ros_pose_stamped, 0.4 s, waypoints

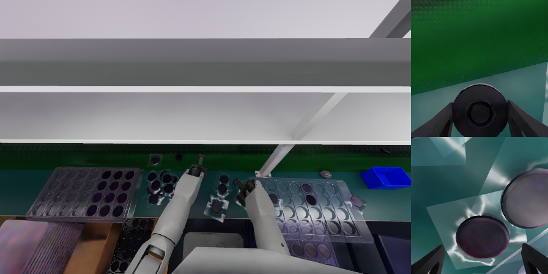R 371 -178 40, -1 0 -100, 65 -76 -1, 79. L 523 105 83, 43 -10 -90, -23 -97 0, 54. Base. Camera 164 59 1012, 56 2 -83, 2 -100 -1
right_pose: {position: {x: 0.3710, y: -0.1783, z: 0.0398}, orientation: {x: -0.938, y: -0.347, z: 0.003, w: 0.003}}
right_gripper: {position: 0.0789}
left_pose: {position: {x: 0.5232, y: 0.1055, z: 0.0830}, orientation: {x: 0.968, y: -0.112, z: 0.223, w: 0.026}}
left_gripper: {position: 0.0541}
base: {forward: 0.0000, left: 0.0000, turn_left: 0.000}

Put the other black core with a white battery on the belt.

right_pose: {position: {x: 0.3706, y: -0.1829, z: 0.0329}, orientation: {x: -0.938, y: -0.346, z: -0.001, w: -0.001}}
right_gripper: {position: 0.0795}
left_pose: {position: {x: 0.5540, y: 0.1212, z: 0.0737}, orientation: {x: 0.970, y: -0.105, z: 0.216, w: 0.025}}
left_gripper: {position: 0.0421}
